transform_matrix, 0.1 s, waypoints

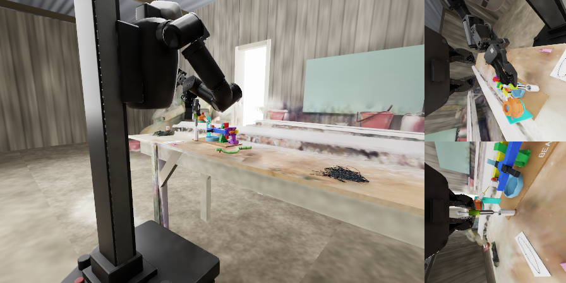R 454 139 173, 72 48 -50, -55 84 1, 19. L 430 99 314, -1 -83 -57, 97 13 -20, 34. Camera -577 -840 258, 76 62 -18, 63 -77 0
right matrix: -0.423 -0.546 0.723 0.454 -0.268 0.838 0.476 0.139 -0.866 0.007 -0.501 0.173; gripper: 0.019
left matrix: -0.242 0.970 -0.005 0.430 0.549 0.133 -0.825 0.099 -0.800 -0.203 -0.565 0.314; gripper: 0.034

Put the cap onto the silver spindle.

right matrix: -0.421 -0.551 0.720 0.454 -0.271 0.834 0.480 0.139 -0.866 0.007 -0.501 0.167; gripper: 0.005
left matrix: -0.243 0.970 -0.004 0.430 0.549 0.134 -0.825 0.099 -0.800 -0.203 -0.565 0.314
